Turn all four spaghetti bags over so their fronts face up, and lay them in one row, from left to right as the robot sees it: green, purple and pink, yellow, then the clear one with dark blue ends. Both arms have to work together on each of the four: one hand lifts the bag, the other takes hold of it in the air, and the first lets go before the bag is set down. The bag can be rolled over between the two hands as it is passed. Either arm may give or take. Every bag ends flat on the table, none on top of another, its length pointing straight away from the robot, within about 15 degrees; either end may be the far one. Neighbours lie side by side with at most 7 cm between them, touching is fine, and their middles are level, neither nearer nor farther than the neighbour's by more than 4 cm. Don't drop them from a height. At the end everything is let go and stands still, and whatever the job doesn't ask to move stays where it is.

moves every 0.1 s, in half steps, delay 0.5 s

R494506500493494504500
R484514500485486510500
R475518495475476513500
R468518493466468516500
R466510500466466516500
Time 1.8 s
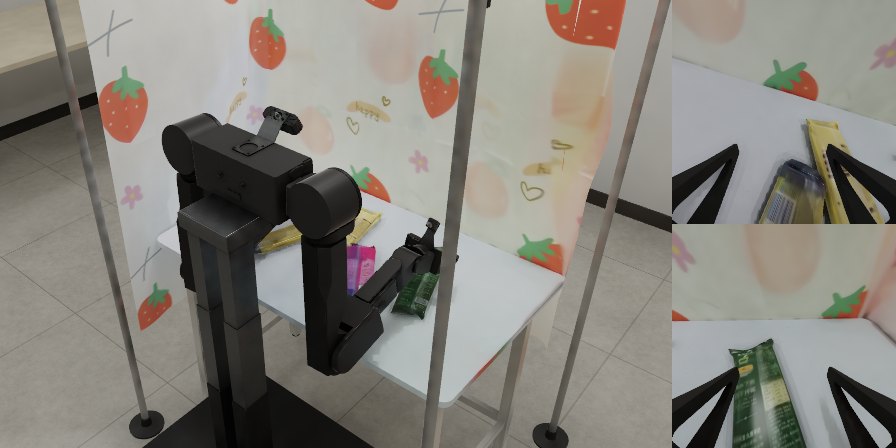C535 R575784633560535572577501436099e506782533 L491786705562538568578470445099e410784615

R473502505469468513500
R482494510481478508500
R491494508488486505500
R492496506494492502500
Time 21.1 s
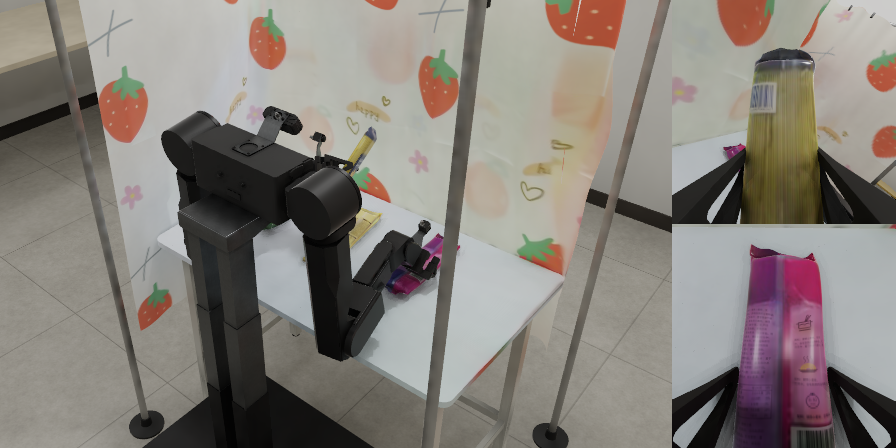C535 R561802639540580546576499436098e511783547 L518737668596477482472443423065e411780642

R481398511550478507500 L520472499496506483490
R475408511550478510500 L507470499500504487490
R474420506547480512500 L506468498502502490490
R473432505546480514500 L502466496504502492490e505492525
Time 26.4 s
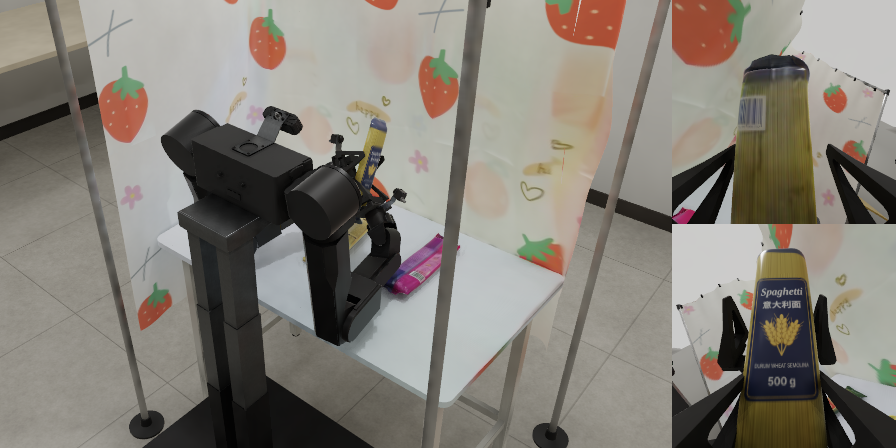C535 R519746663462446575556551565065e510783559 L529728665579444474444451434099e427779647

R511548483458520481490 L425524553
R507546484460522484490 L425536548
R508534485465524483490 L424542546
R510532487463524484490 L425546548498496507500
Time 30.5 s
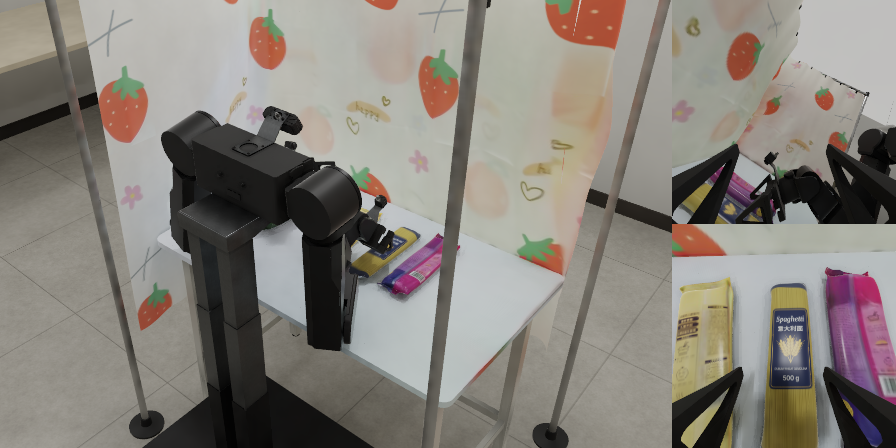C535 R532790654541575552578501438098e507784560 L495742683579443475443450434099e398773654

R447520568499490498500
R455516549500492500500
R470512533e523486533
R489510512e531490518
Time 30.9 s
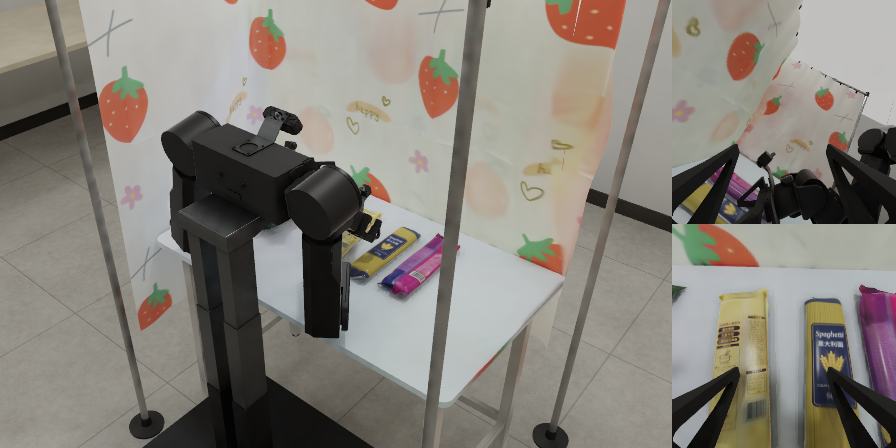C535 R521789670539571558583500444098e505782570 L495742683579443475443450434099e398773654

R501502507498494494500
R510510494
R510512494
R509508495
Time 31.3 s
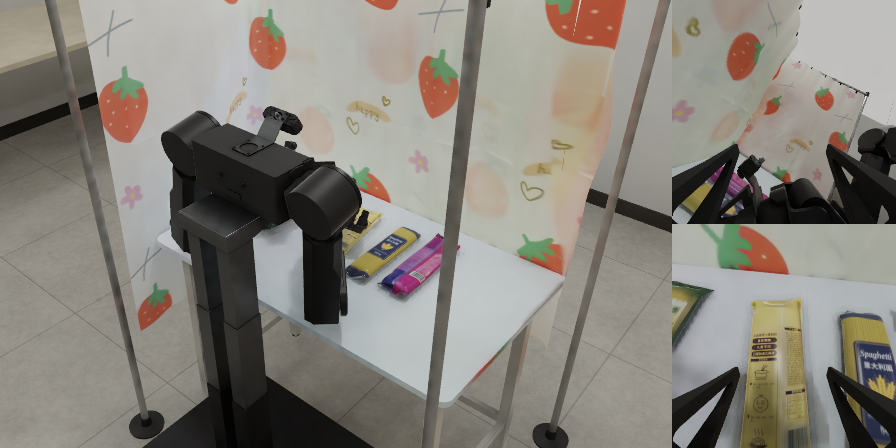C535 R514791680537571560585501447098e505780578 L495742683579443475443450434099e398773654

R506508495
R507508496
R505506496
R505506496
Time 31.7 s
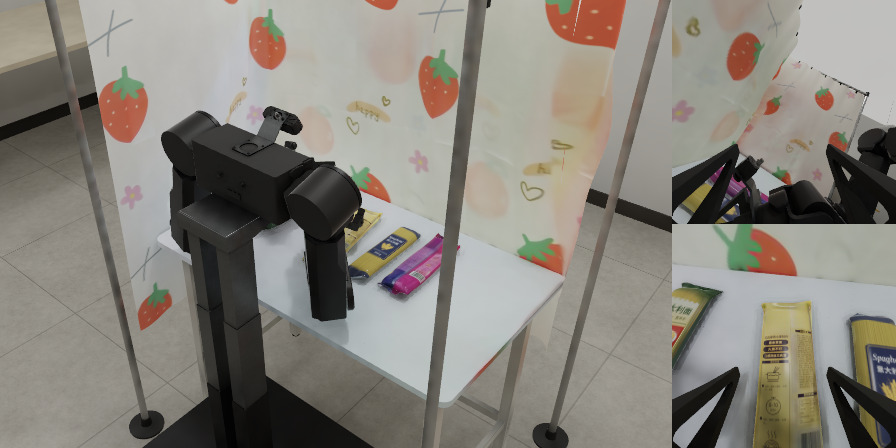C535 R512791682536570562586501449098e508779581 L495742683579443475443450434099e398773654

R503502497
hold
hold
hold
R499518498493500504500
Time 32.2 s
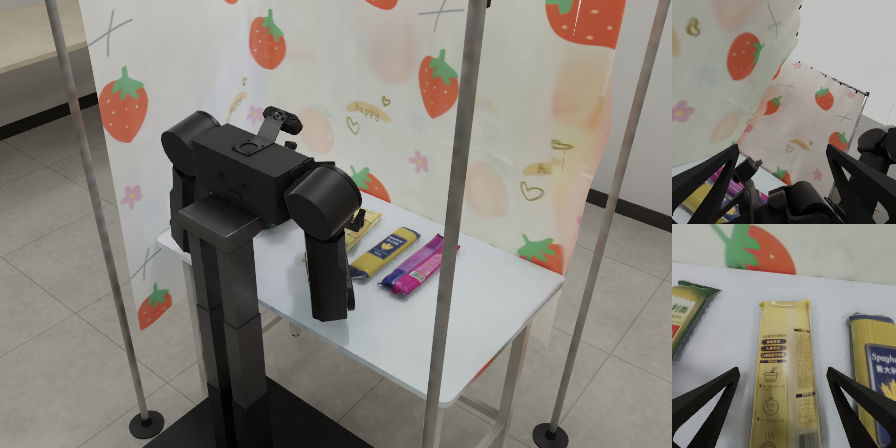C535 R512791681536570561586500449098e508779581 L495742683579443475443450434099e398773654

R497534497488500508500
R499552498490500506500
R500554503493500504500e519494507
R497546500494500502500e525494508
R503528503498496494500
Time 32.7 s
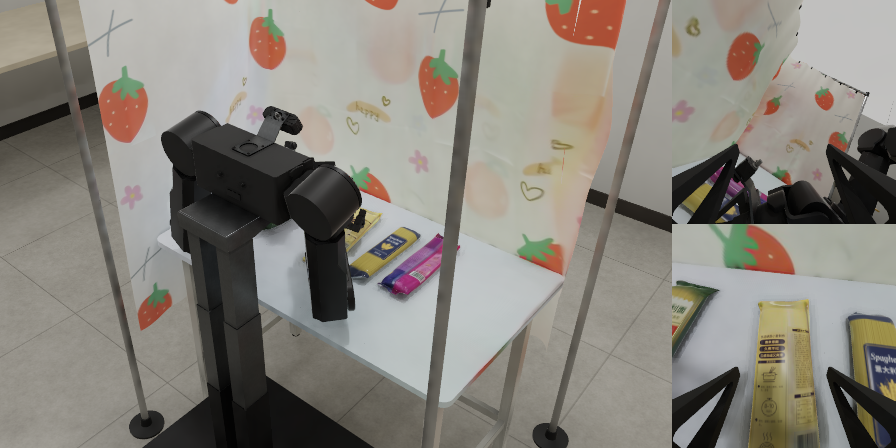C535 R513792681536571561586500449098e508779581 L495742683579443475443450434099e398773654

R500514506500498497490
R494514505499498498490
R493514504497498500460e513494510
R491512502497498500460e513494510
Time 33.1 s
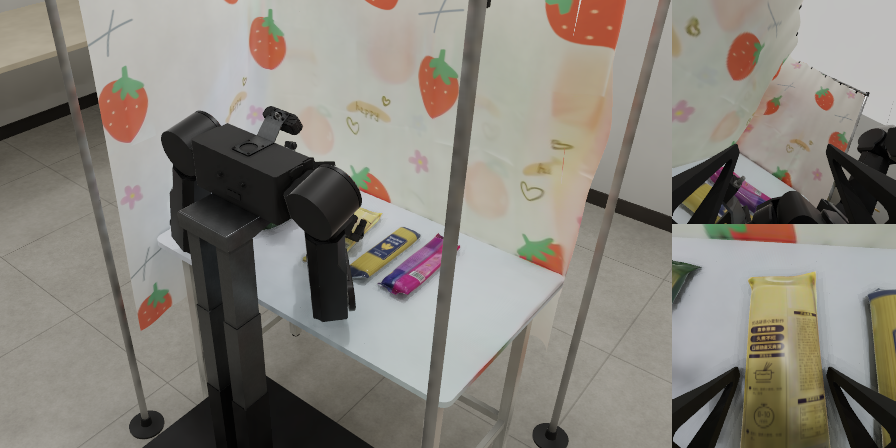C535 R512802680532577555585502448098e509779581 L495742683579443475443450434099e398773654

R490514501496494498460
R492514496496496498460
R492514496496496498460
R493514495496498498460
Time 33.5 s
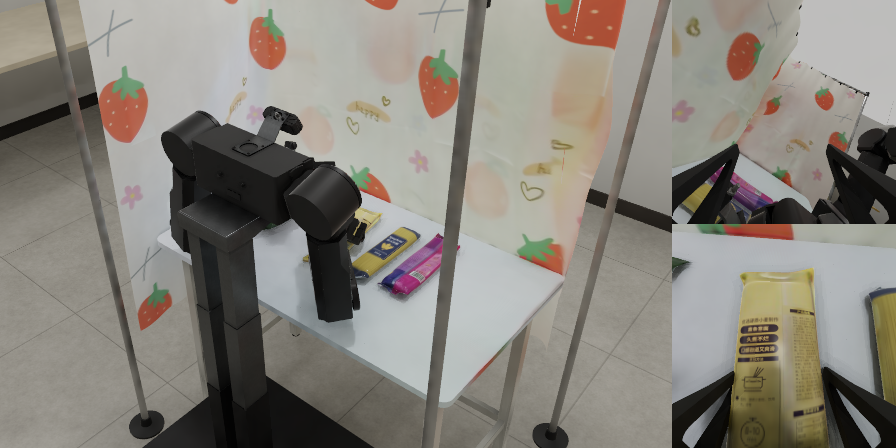C535 R514804681534575556585502447083e511779581 L495742683579443475443450434099e398773654

R493500495
R493488495
R492452496
R496414501503496497490e537484522
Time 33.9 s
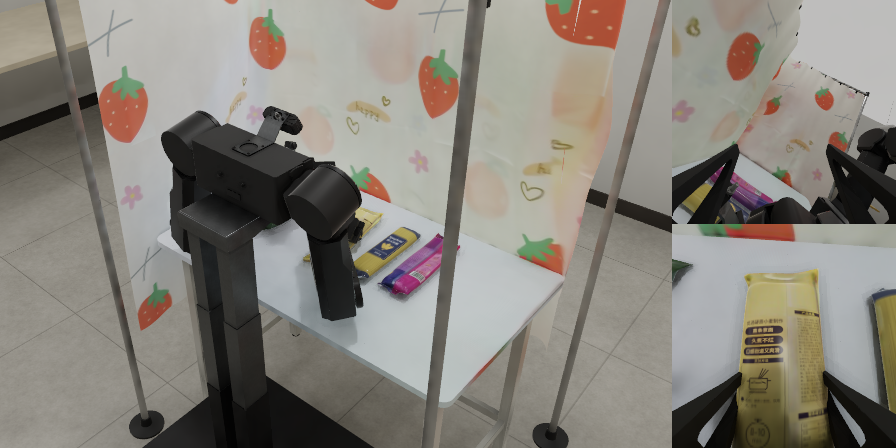C535 R514804682533575557585502448074e513778582 L495742683579443475443450434099e398773654

R499378508522490505490e550484507
R507338523543484508490
R508322519558480516490
R515330508561480519490
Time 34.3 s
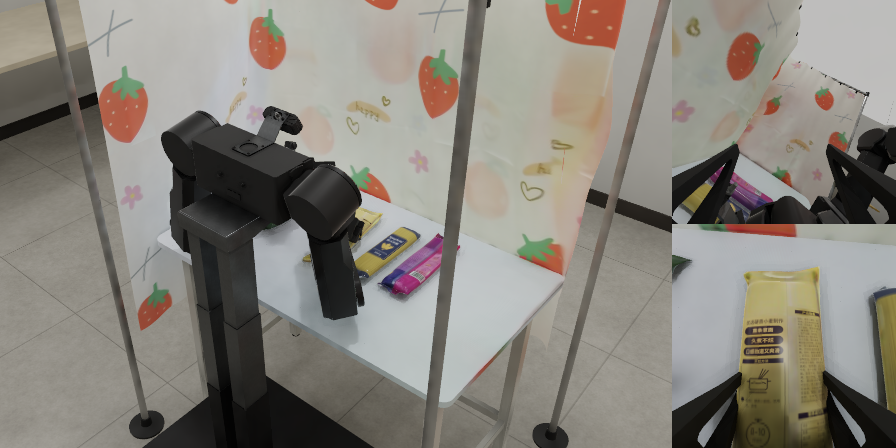C535 R513804680532578554585500448074e514777582 L495742683579443475443450434099e398773654

R525342495560482518490
R528356487558484519490
R521370482556484520490
R519376479555482522490
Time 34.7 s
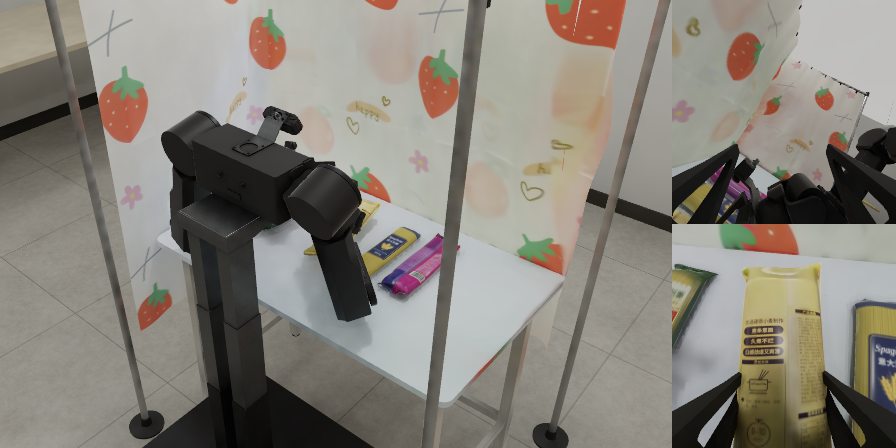C535 R512790678523575562589509455074e521776580 L495742683579443475443450434099e398773654

R518392475552482521490
R526398475552484519490
R526406475552486519490 L508500494
R523414475551486520490 L517500486
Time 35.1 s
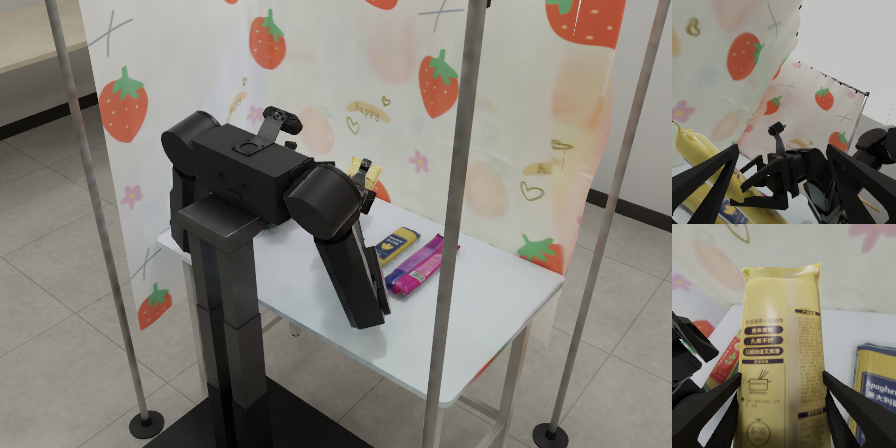C535 R516763679500546589590538480074e530776570 L495742683579443475443450434099e398773654

R522432476546484521490 L537498469
R527444480545484519490 L555494454
R531454481545484519490 L569488436495502491500
R530460483545484522490 L569486433496502493500
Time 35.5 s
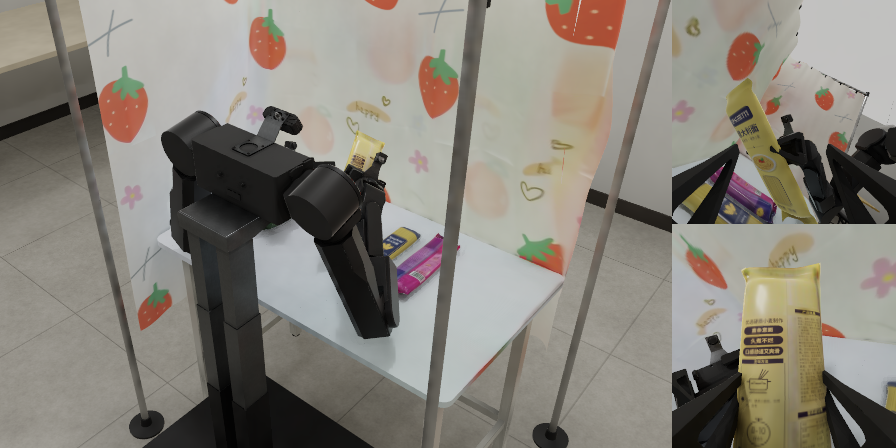C535 R518748676483517597585553506074e533776561 L495742682579444475443451434099e398774654

R525472487542484522490 L560488444496502493500
R522474489541486520490 L551486449496502493500
R520476496530490514490 L540488461496502495500
R517468504523494509490 L528486471495502494500
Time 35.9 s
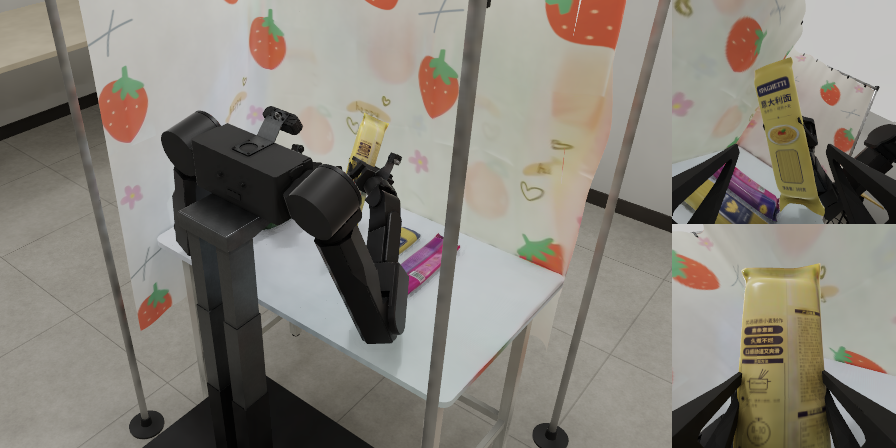C535 R521736671468481593573557537074e535776556 L502744678581447474446450432099e402776651

R504458505519498504490 L516488481
R498458504513500502490 L511490488
R496460501511500501490 L508492491
R496460498511498501490 L508492491
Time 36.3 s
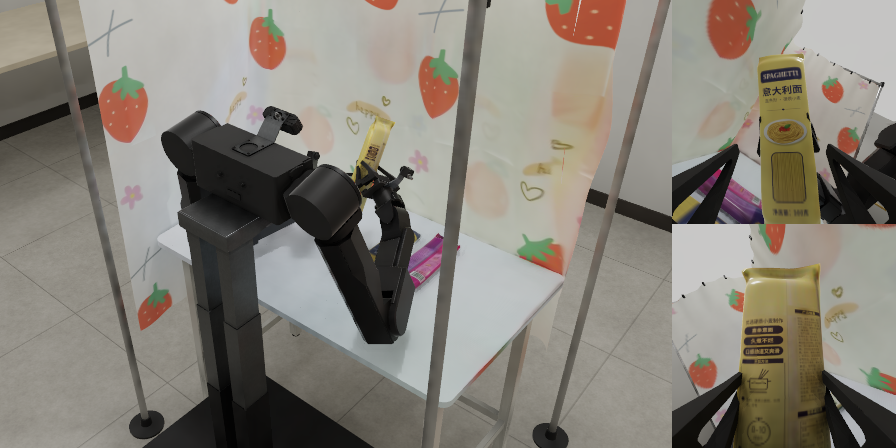C535 R524735667462454580559555559074e536775555 L513744668580446474445450433099e412780644

R496458498511500501490 L508492491
R494460500510500499490 L508492491
R493464498512500498490 L506492492
R493474498509498498490 L505496493
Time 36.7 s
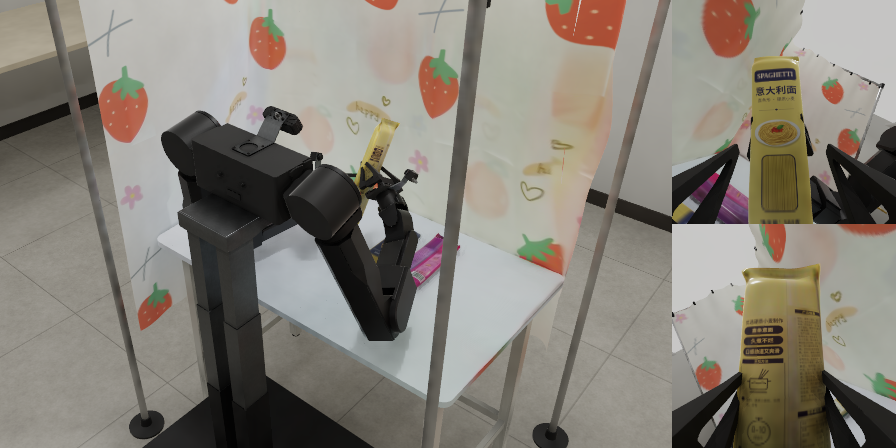C535 R526735668462449578556554562074e536775557 L514743667580446474445450433099e414781642

R499488498 L502496496
L502498496
hold
hold
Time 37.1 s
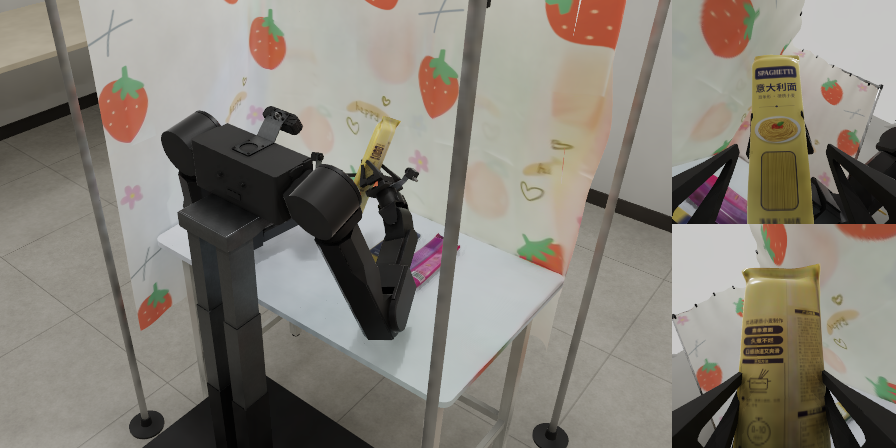C535 R526732668463447576556553564074e536775558 L515743666579445475444450434099e415781642

hold
hold
hold
L527502477
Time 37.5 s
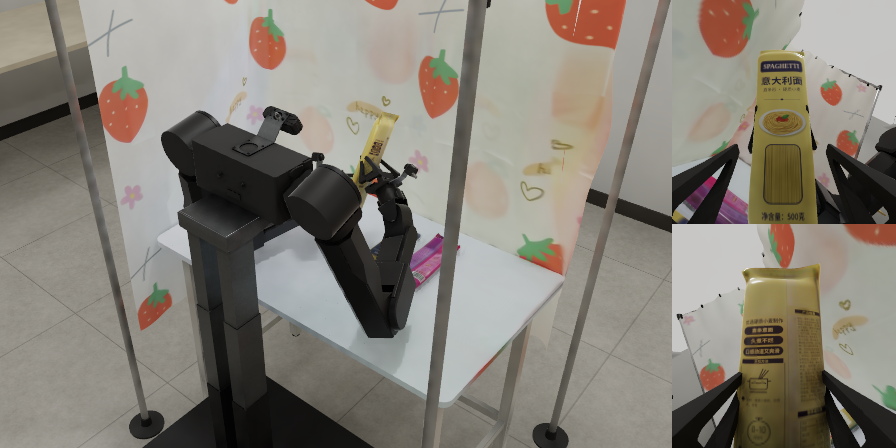C535 R526730668462445575556551566074e536775559 L515743666579444475444450434099e416781641

L557506452
L550500457
L530502477
L508510501500498503460
L502512509500498503460
L499508508500498503460
R504504502 L498506507501500502460
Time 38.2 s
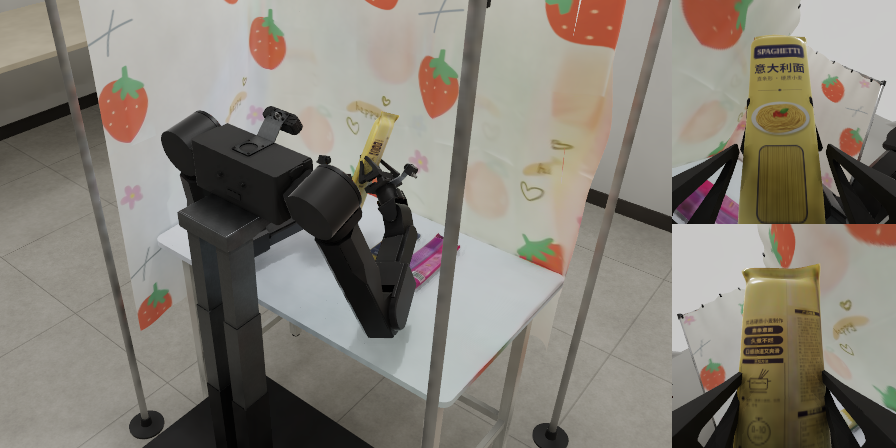C535 R526730667462445574556550566074e536775559 L523741658578443474442452434099e420782637

R504504502 L497506505501500502460e493498511
R504504502 L498504507501500502460
R504504502498502501526 L498506507
R504504502498502501526 L498504507
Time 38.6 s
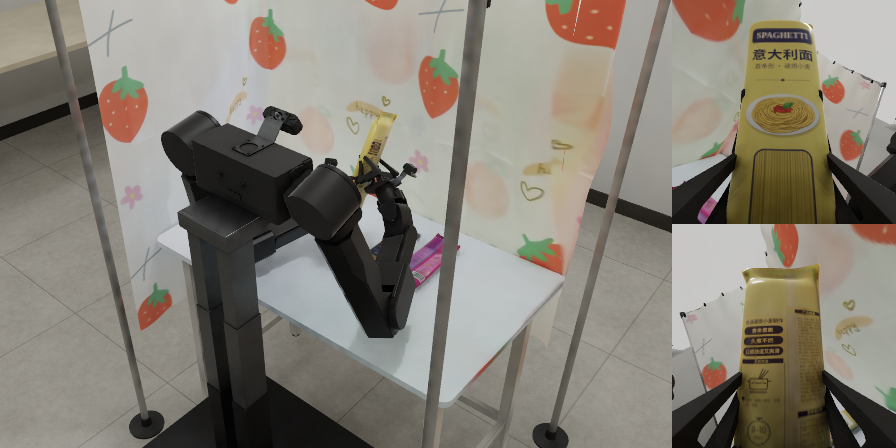C535 R525729667461445574556549567074e536775559 L525742657578443475443451434074e423783635

R504504502498500501524 L497504505
R498512504497498500506 L494496502
R500512506 L496490498
R498508504 L499490498
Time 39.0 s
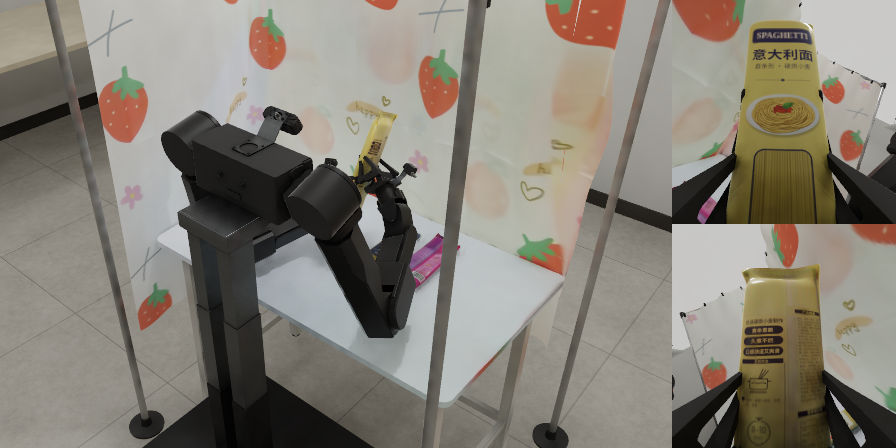C535 R525729667461445574556549567075e536775559 L525742657578443475443451434074e423783635

R501508504 L499492498
R520506486 L491496505
R541504468 L482498513
R552506459 L477510519502494509490
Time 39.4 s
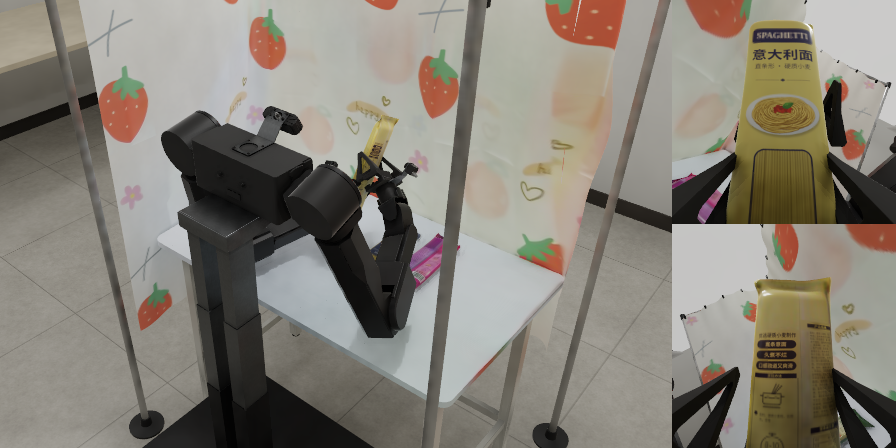C535 R526728667462444573556549567098e536775559 L525745658580445475444449435074e422783636

R559508455 L474518525503490519490
R548510464492506496500 L476532515507482530490
R541516474485510494500 L479544512511476541490
R529514475479514491500 L481542508508476540490
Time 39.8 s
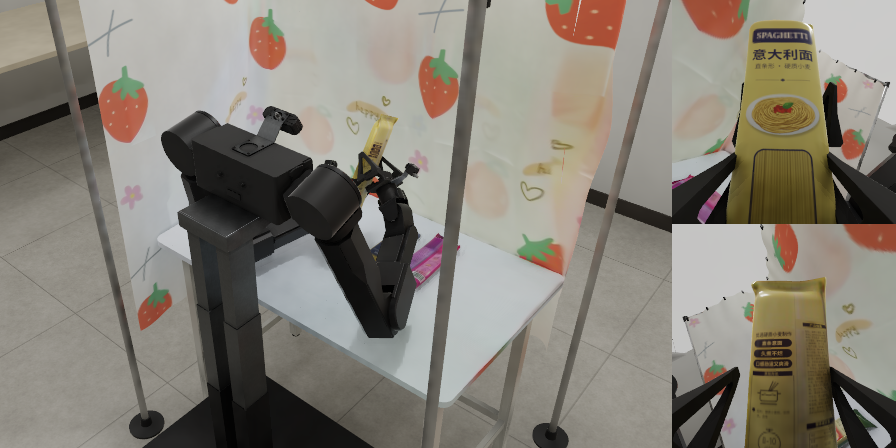C535 R528728665462443573554550568098e538774558 L524745659580445474444450434074e421783636

R518512475477514491500 L480534507509476539490e462502464
R506518476474514488500 L482532507511476541490e470502465
R506522479473516486500 L484526506512478539490
R506518479476516487500 L485516504511478538490
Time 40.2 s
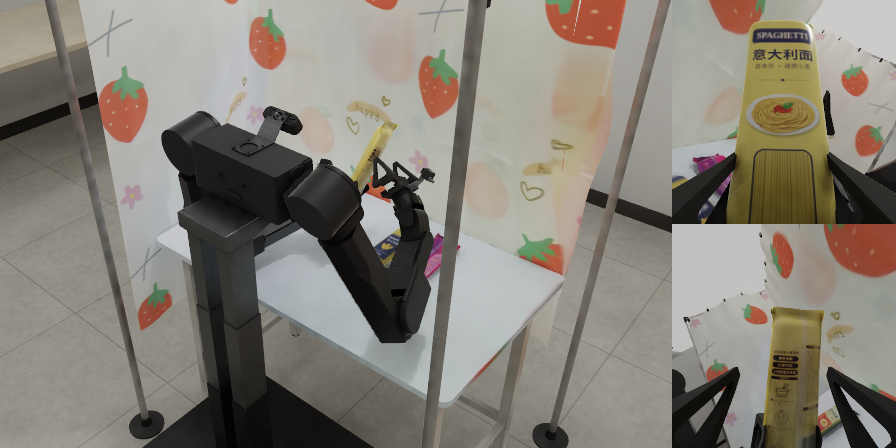C535 R539729660463448577558552562098e543771550 L521753662593467482465441427074e414783633

R503522479476514487500 L488512505508476538490
R503526482474514488500 L494504500508476535490
R504528481474516488500 L499502493507478533490
R504530481474516488500 L498508491506480535490e525504484
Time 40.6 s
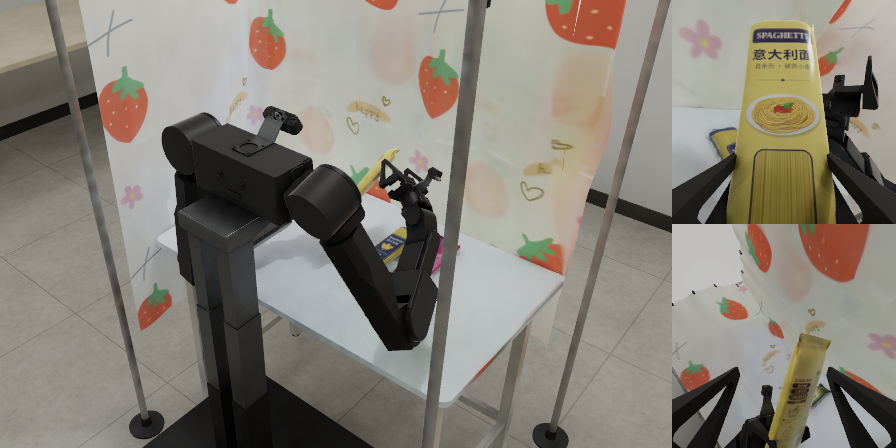C535 R543732658469463588567558547098e546769544 L519764663600497495494439421074e407783626

R503534482473514489500 L498514494506478535490e526504494
R504536483473514489500 L496520495508480538490
R501538483474514488500 L496520498505480537490
R499544483473512489500 L503518500506480535490
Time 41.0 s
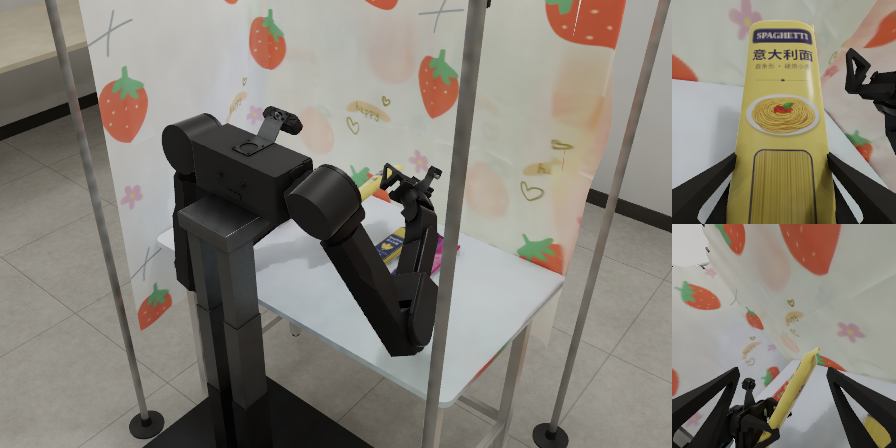C535 R546737657480486597577559525098e547768538 L514773667592534516532452418074e407784620

R496552485471512490500 L507516502507480533490e550502516
R500552484473512489500 L511526504506480535490e550500526
R500554482473512489500 L514538504508484538490
R506558479470514489500 L514556501502488524490
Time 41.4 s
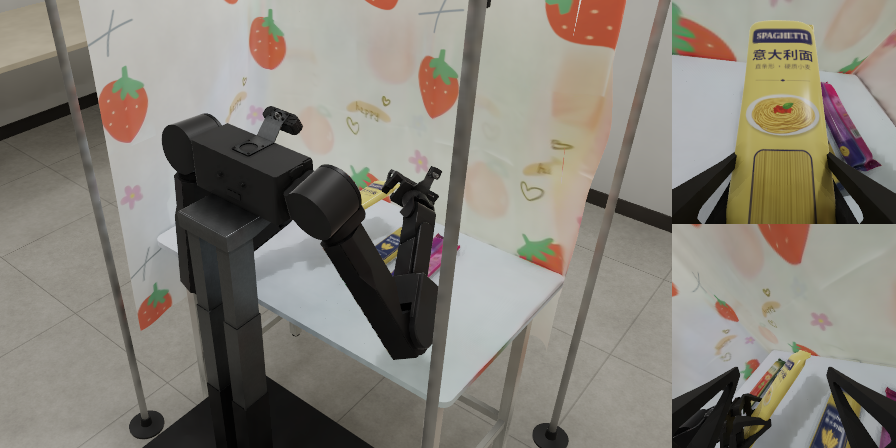C535 R551743656493505600583556503098e547767535 L509782668572561534559473424074e411784619

R506560479471512490500 L523564493498494510490
R506560482473512489500 L519564492e500500516
R510562481471514488500 L512564490e491500521
R509566482471512490500 L508548494
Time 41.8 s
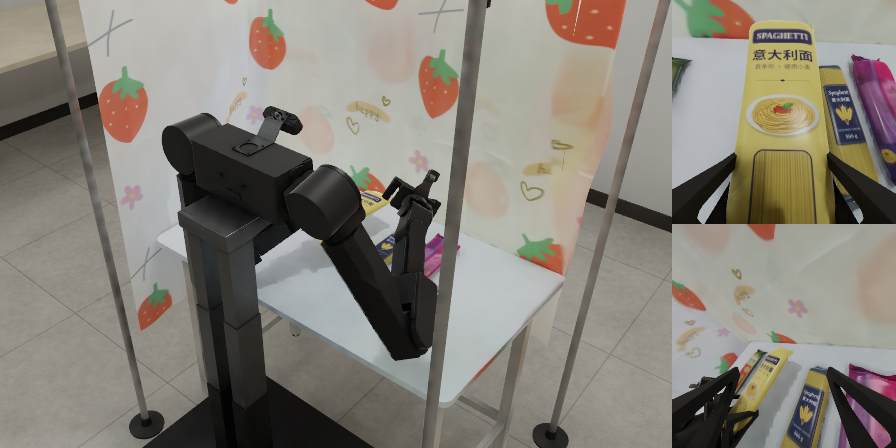C535 R554752654505525597586548483098e548766535 L506788670546575548574498433074e417785619

R511568483471512490500 L498532507
R517576483471514490500 L498514507498498501526
R516580484469516492500e489510515 L498508504498498501526e495498525
R515578487468516490500e488512520 L497488505498498501524e499498533
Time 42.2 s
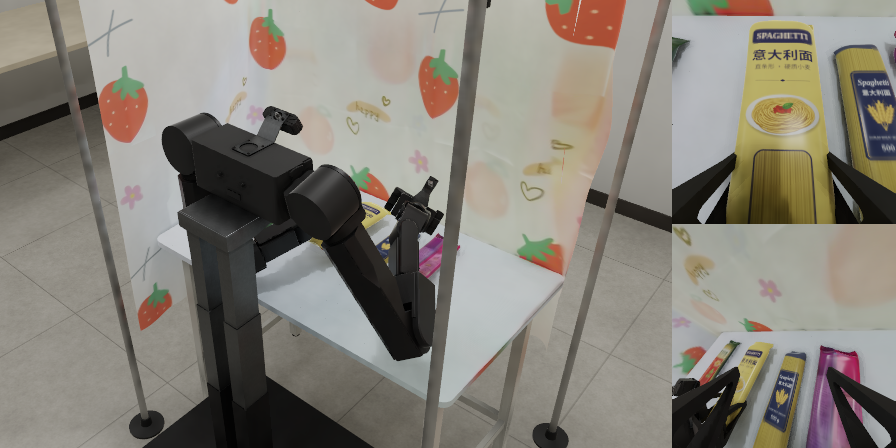C535 R557761651517541590586538467098e549766536 L508798669542576549577499436074e419785619

R512576492472514492500 L500472506501502504506
R507564496474512494500 L501448507509500495500
R513554494474514491500 L501436504515500490500
R504532502482508491500 L493454495514500488500
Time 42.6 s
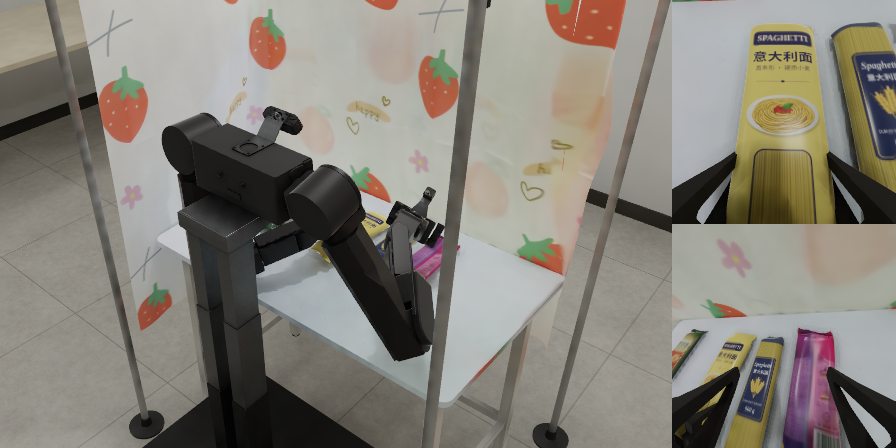C535 R561774647530556578584524451098e549766537 L509802668542577549576499435084e418785621

R495524504487504498500 L487476490515498490500e473498502
R495512504493502498500 L485500492509498498500e478498505
R497504505 L487520490
R495500507 L490520498497500505500
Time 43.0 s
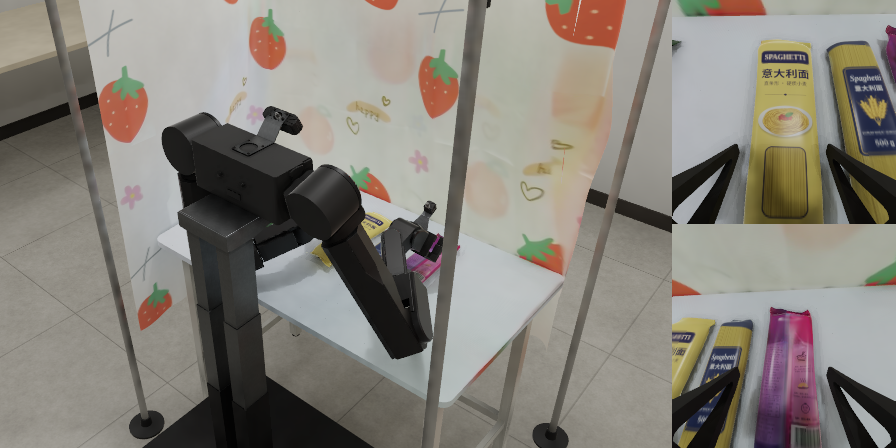C535 R567788643544568558577505437098e548767541 L509793668545573551575499434099e417784624

R494500505 L493518498
R494500505 L492516499
R494500505 L492518499
R495500504 L494516500
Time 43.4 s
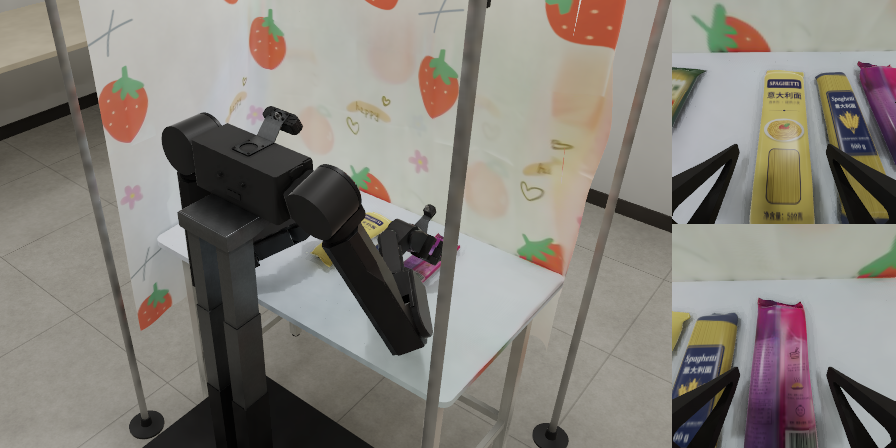C535 R567791643546571553576500435098e548768544 L509787668550565557576499435099e416784625

L494512500
L497508500
L497506500
L500506500
hold
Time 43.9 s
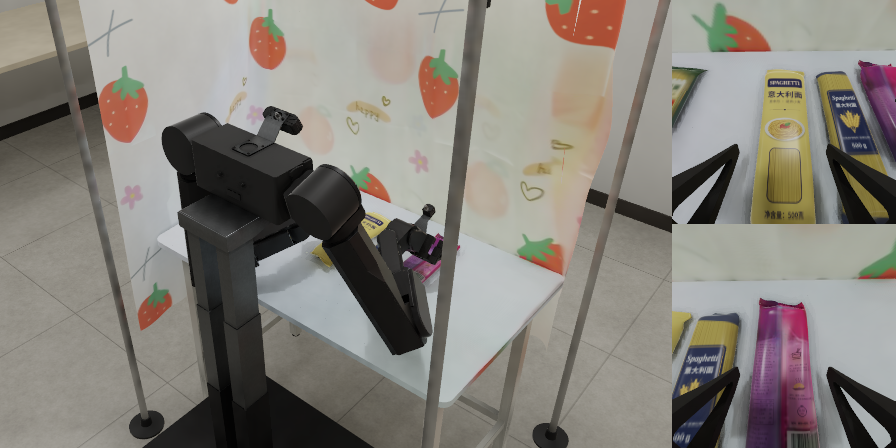C535 R566791644546571554576500435098e548768544 L509787668550565557576500435099e415784625

hold
hold
hold
R498518504495500504500
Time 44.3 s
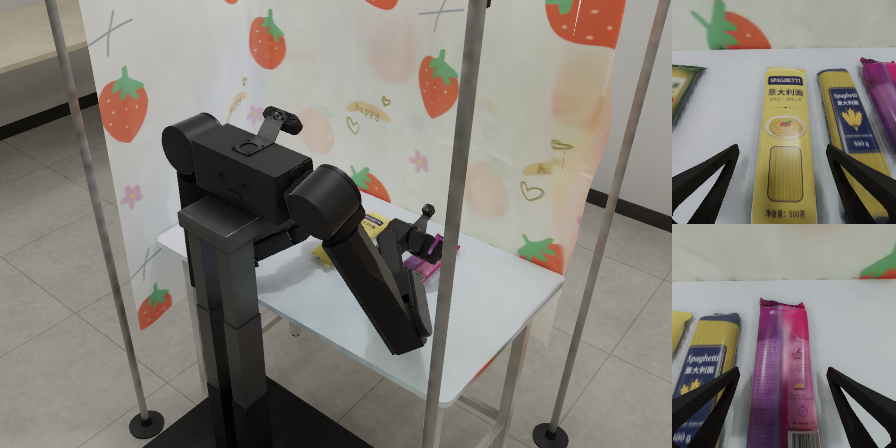C535 R566791644546571554576500435098e548768544 L508788668549566557576500435099e415784625

R498536504489502509500
R498556504491502511500
R500566500494502508500
R499558493494502505500
R498546488494502505500 Le499498514
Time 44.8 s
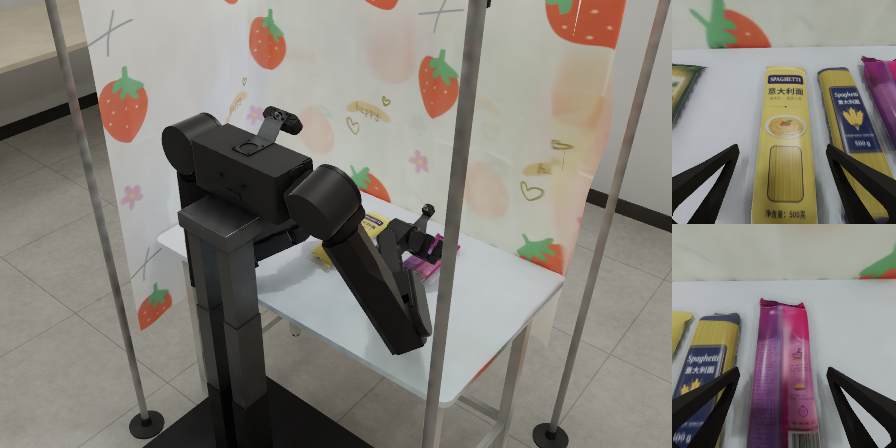C535 R566792644546571553576499435098e548768545 L508788668549566557576500435099e415784625

R495532491498500504491 Le499498517
R495532491498500504491
R492528488497502505460
R490524485497502505460
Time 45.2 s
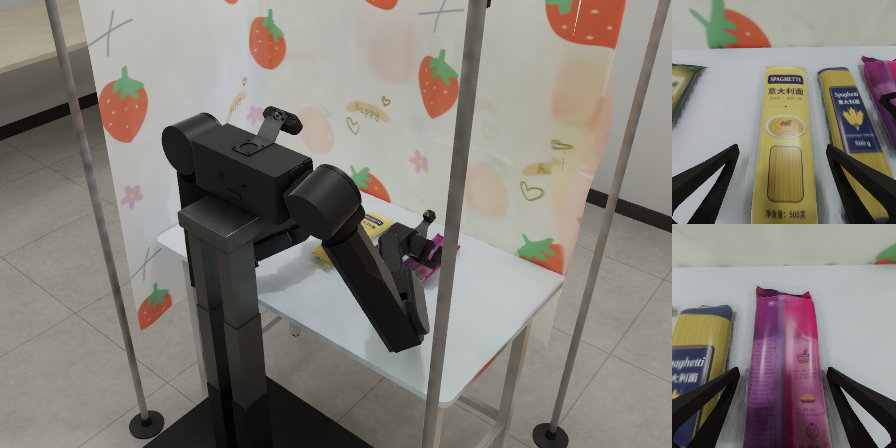C535 R567800646545575550575499434098e547769547 L508788668549566557576500435099e415784625

R488518486497502505460
R488518486497502505460
R490516488498500504460
R490506488 L500496503
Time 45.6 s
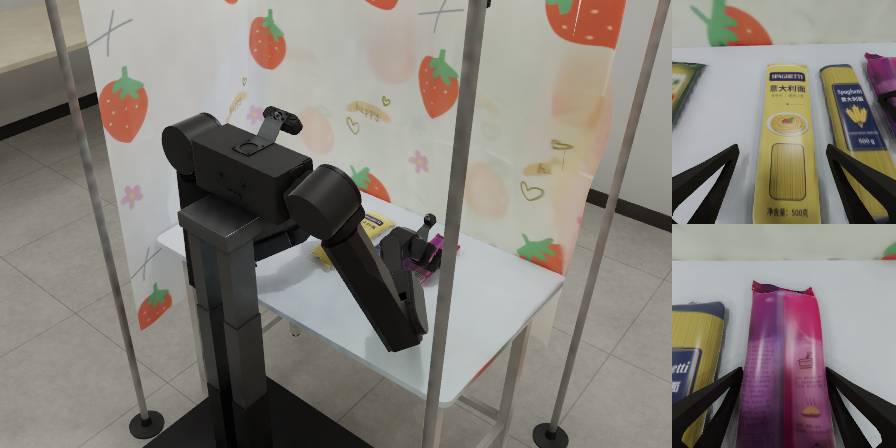C535 R568802647545574550576498435083e547769548 L507789667548567557576501435099e414784626

R488494486497500505490 L500496503
R490462488 L501496504
R498430491501500502490 L500496503
R498388507521490500490 L501490502499504490500
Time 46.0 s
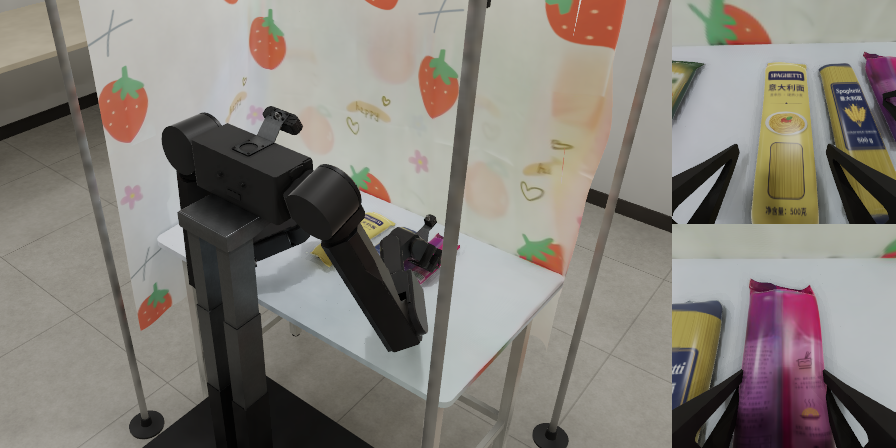C535 R568803647545574550575498434077e546769548 L507789667548567556576500435099e414784626

R499362514535484502490 L503482500496510483500
R493350519548482507490e508490467 L500460503497516471500e458492528
R484354524552480509490e497498469 L500440503493522461500
R474366522550480510490 L495426510496522459500
R464380520549480511490 L495416512496520459500
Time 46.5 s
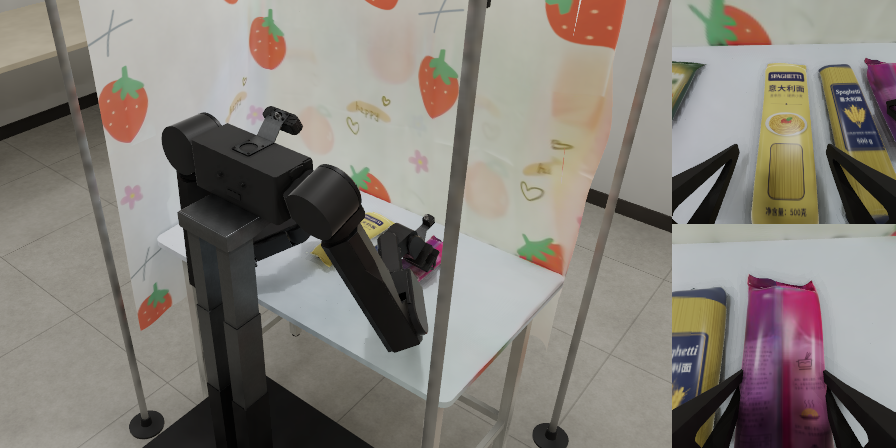C535 R563800644539580547576502435077e547769547 L508789667549567556575499434099e414784627

R467384520550480510490 L498418507494520458500
R471386519550480510490 L498422510495520457500
R467394520549480511490 L498432513495520460500
R464400520549482511490 L496438514495518460500
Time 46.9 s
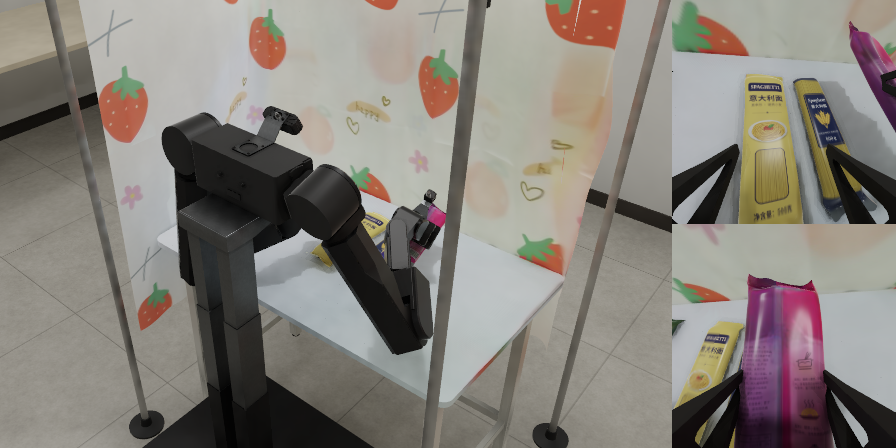C535 R558775650522563575584527452077e548768542 L511781665574554540560476423099e406782633

R460408521549480511490 L500442516495518460500
R461414519547480512490 L503452516493520461500
R469428519546480514490 L504464520493520464500
R471436522544480515490 L504472520493518464500
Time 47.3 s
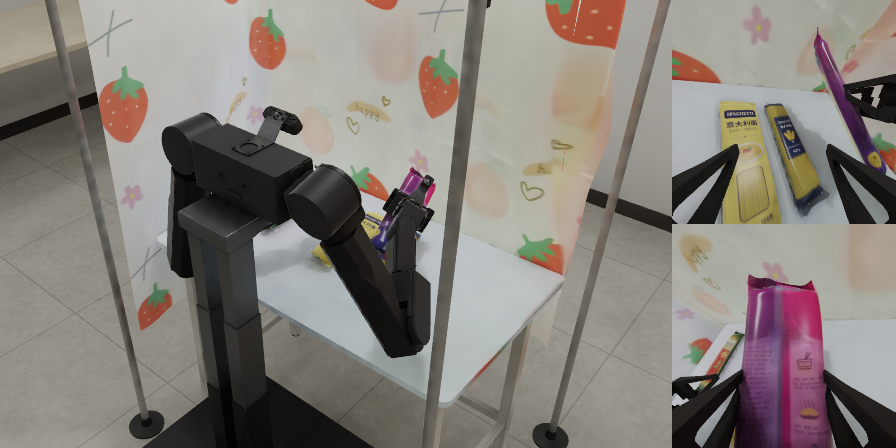C535 R551760654506542591585545474077e546769539 L513767664591534524537457418099e399779639

R471446522543482516490e472518535 L506478519493518464500
R470450523545482517490e471520540 L507484518492520465500
R470454523545482517490 L508490519490520464500
R470464523541480515490 L510494518490520464500
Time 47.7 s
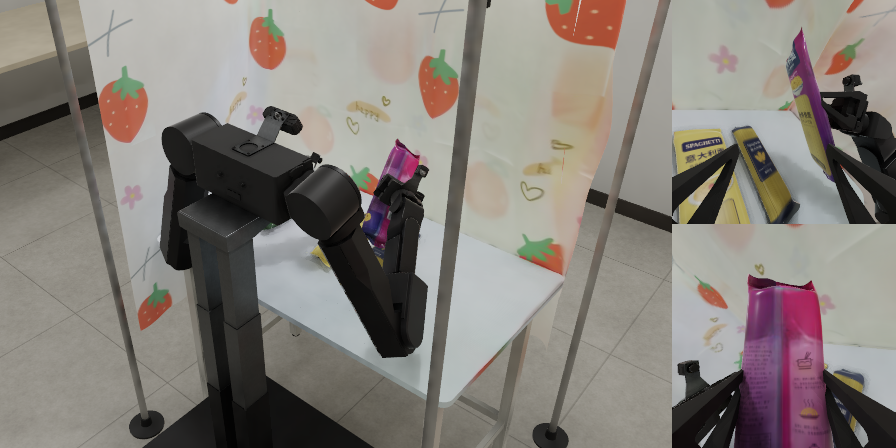C535 R540743659484506599581558509077e541772542 L513752663600500502502444417099e394776644

R474468525541478515490 L513502515489520468500
R472460526543478514490 L516504510489522468500
R485464523532486510490 L518506509491514477500
R494472518521492506490 L522508505490508485500e546510495
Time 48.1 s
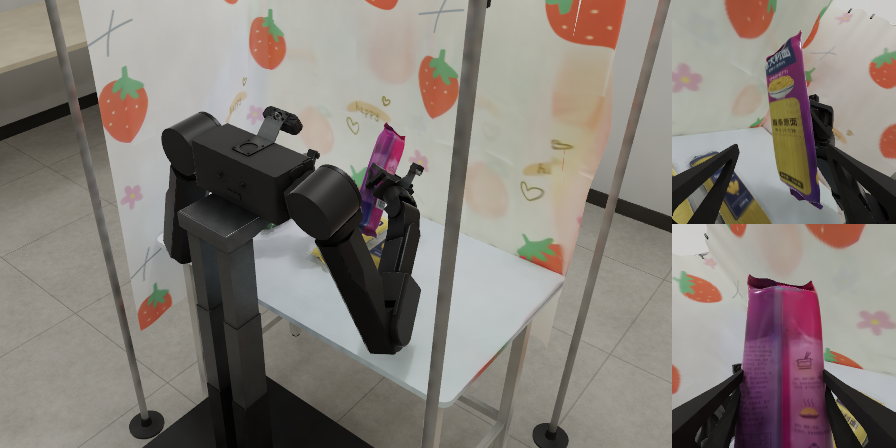C535 R533736663472478594572560535077e537775547 L514745663595473488474443422099e396775649

R501474507513496502490 L513504497492504491500
R504470505508498501490 L513502497495500497500
R502464499510498499490 L507498496
R502462499510498497490 L506496495
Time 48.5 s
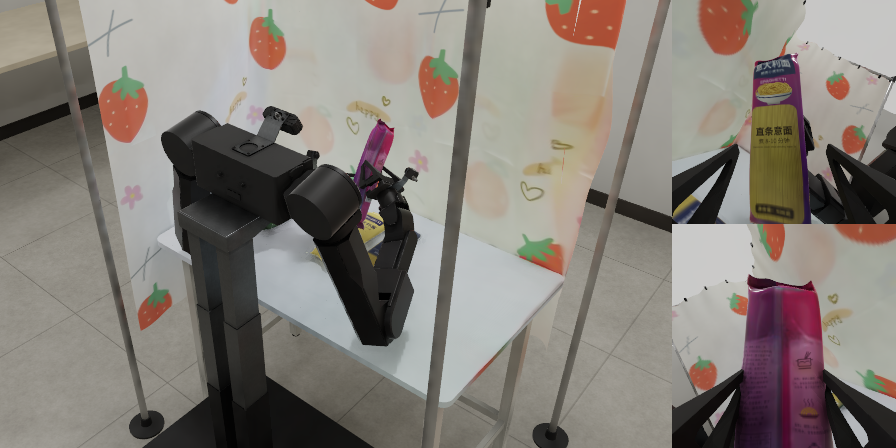C535 R526733666463450579558554561077e533777555 L514743666582449475447450431099e403774655

R500462500510498497490 L506496495
R502462499509500498490 L506496495
R500470497507500499490 L505498496
R496482495 L503500497
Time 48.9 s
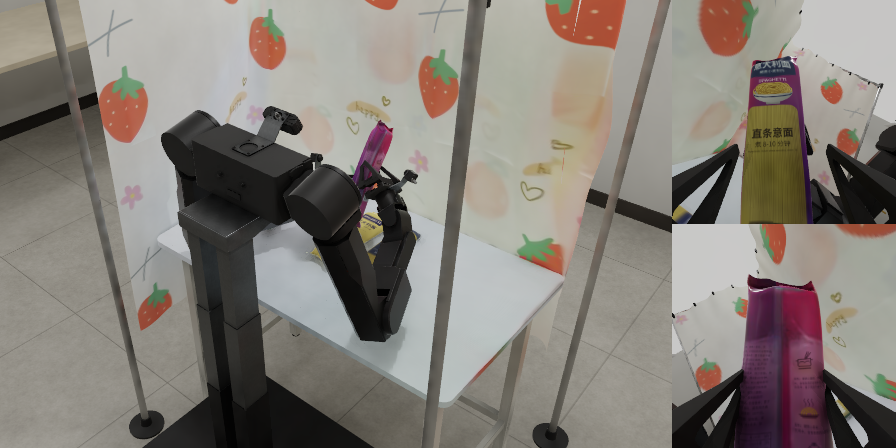C535 R526735667463448577556554563077e533777558 L514743666580445474444450433099e406775655

R497488497
R500492500
R500494500
hold
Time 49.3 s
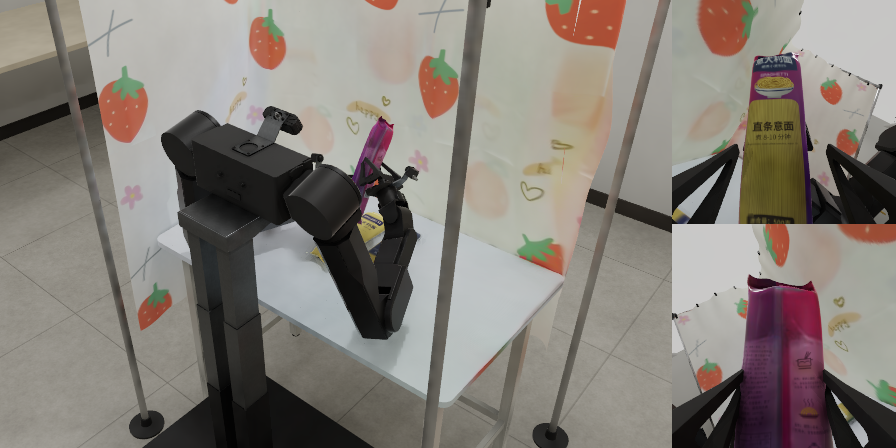C535 R526731668463447576557552564077e534776559 L515743665579444475444450434099e407775655

hold
hold
hold
L527504477
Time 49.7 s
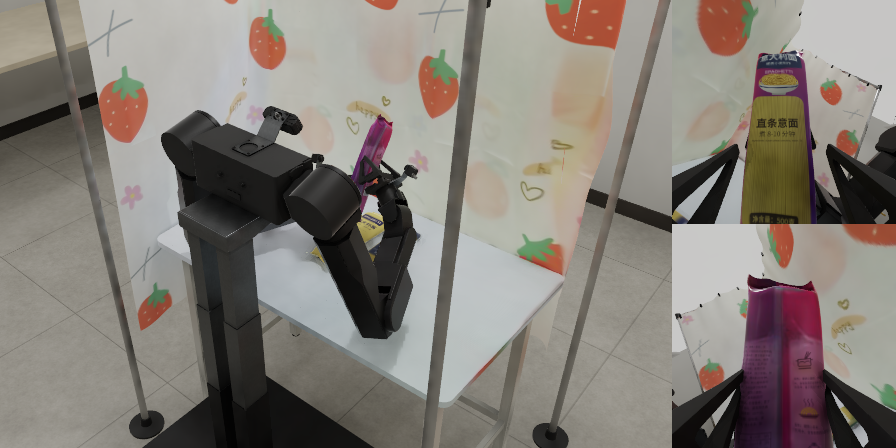C535 R526730667462446575556551565077e534776560 L515743665579444475444450434099e407775655

L555508454
L552502456
L531498471
L509502492501500502460
L503502500501500502460
L500500497501502502460
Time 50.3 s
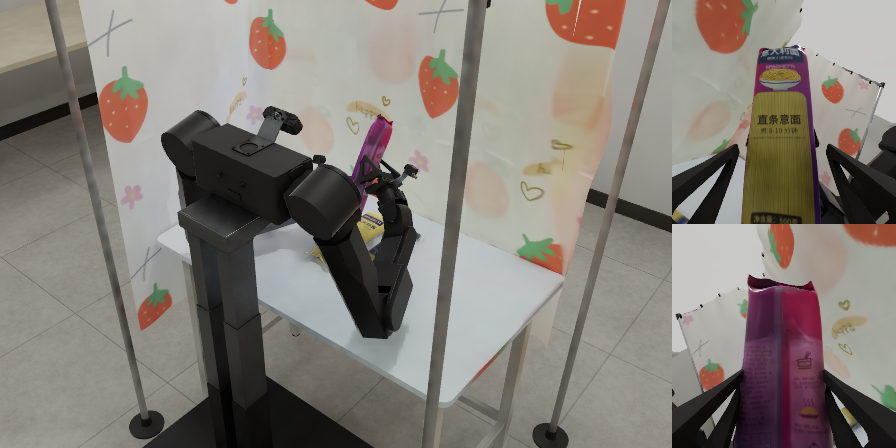C535 R526730667462445575556551565077e534776560 L518744663580445475445451433099e409776653

L500500497503502500460
L500500497503502500460
L500500500501502502460
R500502500500500500524
